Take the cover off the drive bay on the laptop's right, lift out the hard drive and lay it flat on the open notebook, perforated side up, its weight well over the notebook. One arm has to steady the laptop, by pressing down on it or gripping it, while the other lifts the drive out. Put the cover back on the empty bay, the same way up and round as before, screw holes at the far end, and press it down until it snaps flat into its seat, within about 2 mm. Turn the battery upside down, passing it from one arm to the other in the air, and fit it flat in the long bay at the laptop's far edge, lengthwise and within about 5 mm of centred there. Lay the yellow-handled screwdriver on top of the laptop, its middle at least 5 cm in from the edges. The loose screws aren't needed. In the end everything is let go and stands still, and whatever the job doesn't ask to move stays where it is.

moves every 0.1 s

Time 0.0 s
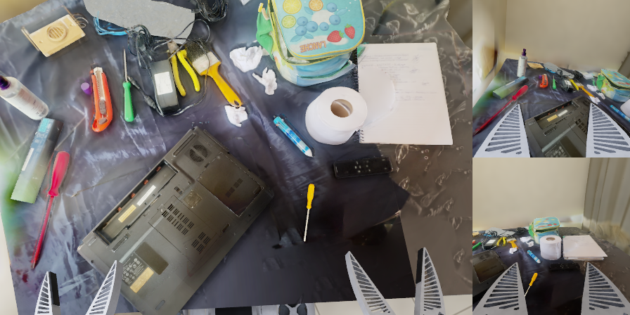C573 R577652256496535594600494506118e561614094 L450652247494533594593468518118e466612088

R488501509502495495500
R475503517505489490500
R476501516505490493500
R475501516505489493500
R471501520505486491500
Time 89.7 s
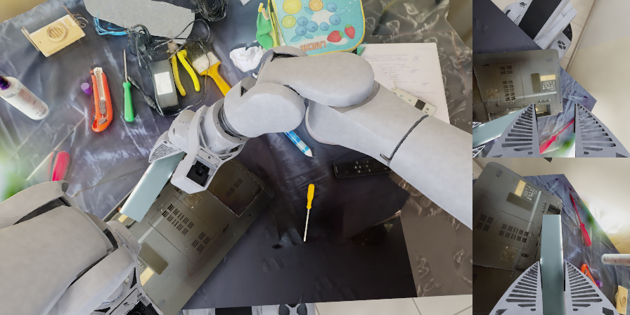C573 R473663302448585497420453537043e577575244 L455640249483598496434486426070e446503198

R473526486484508499490 L483498498511498506500
R479521488489506499490 L488499499508498504500e498493486
R480514490492505500490 L491499499506497502500e494496491
R485512491493504500490 L494500501505497501500
R486510492494504500490 L496499501505498500500
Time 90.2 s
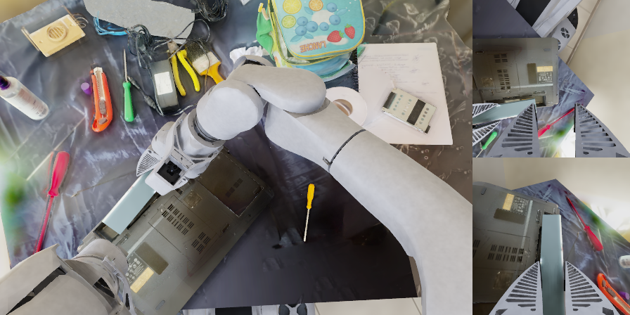C573 R466672296450586487423463551043e564587243 L451640247477597506438491422070e447500193

R488508493496503500490 L497499501504499500500
R489505495497503501490 L497499501503499501500
R490504496497502501490 L497499501502498501500
R492503497497502501490e489510497 L498499502e495500499
R491502496497502501490 L498499502502499500500e494500499
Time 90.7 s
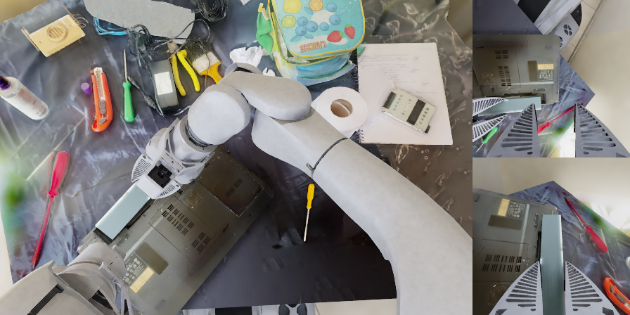C573 R463675294450585484424466556043e560590242 L450640247476597509439493421070e447499192

R493503497498502500490 L497500501
R494504498498502500490 L498500501502499500500
R493502498 L498500501
R494500499
R495498499
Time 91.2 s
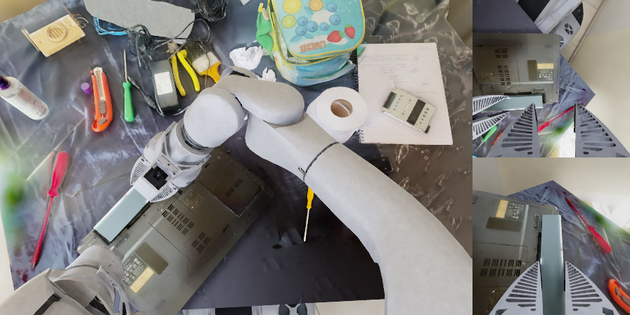C573 R463677293451586483424468557043e559592241 L449641247476597510440494421070e446499191

R496498500 L499499502
R496498500 L499499502
R496497501
R496497501
R497498501e495502499
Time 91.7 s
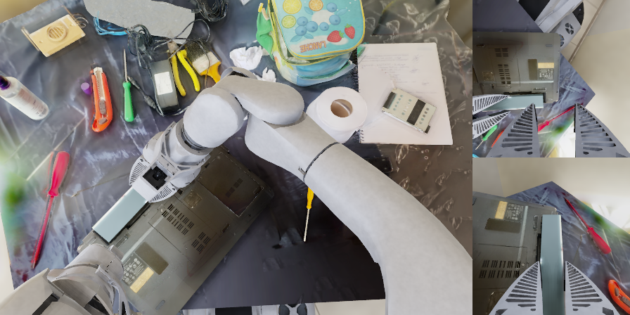C573 R461677293450585483425468558043e559592241 L449640247476597511440494420070e446499191

R498499501e496502499
R502502500
R502502500
hold
hold
